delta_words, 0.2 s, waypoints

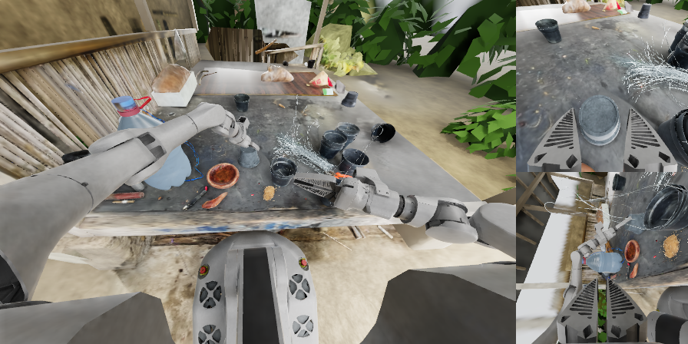R 143 362 280, -88 17 44, 19 98 0, 19. L -37 568 688, 26 79 55, 91 0 -42, 119. Base. Head -5 50. Camera 699, 3 76 65, 100 -3 0

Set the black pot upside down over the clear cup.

R tipaway 0 open 1 L left 3 up 23 near 15 tipaway 0 open 1 B500500500 E500500
